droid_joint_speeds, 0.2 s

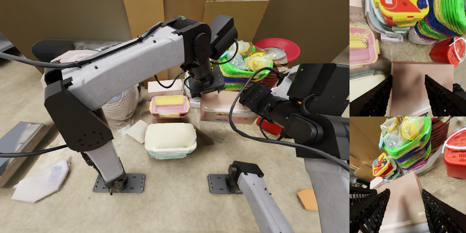R joints -9 31 53 -51 -5 27, 211 -249 277, 87 -5 -50, -31 -84 -44, 66. L joints -55 102 110 -66 -3 -55, 262 -122 259, 35 -40 -85, -6 -91 40, 64. Camera -86 1 553, 62 1 -78, 1 -100 -1

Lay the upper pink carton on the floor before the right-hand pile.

[-1.27, -0.05, -0.26, -0.26, -0.98, -0.73, 0.30, -0.16, 0.19, -0.12, 0.30, 0.00, -0.10, 0.32]
